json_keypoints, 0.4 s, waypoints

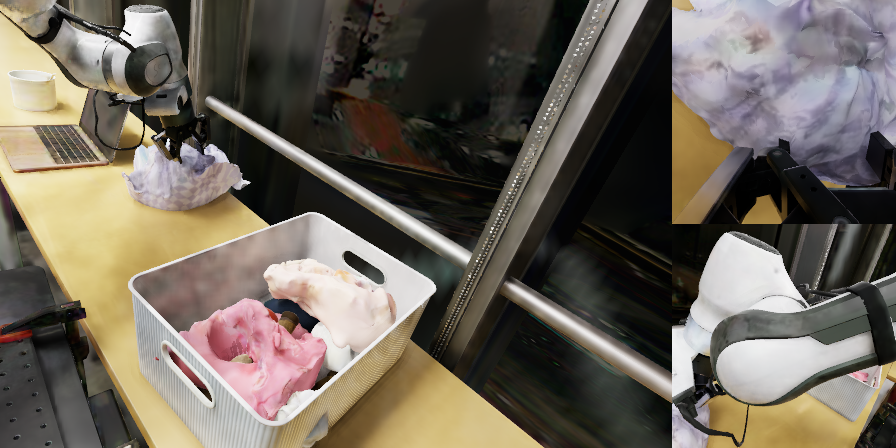R 658 505 118, 33 10 -94, 91 21 35, 57. Camera 299 -412 538, 61 63 -48, 78 -59 22
{"arm": {"points": [618.1, 492.2, 230.0, 622.8, 496.7, 104.2, 693.2, 512.8, 130.9]}}

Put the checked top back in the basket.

{"arm": {"points": [621.1, 495.6, 229.4, 644.2, 508.6, 110.9, 678.2, 516.0, 124.2]}}
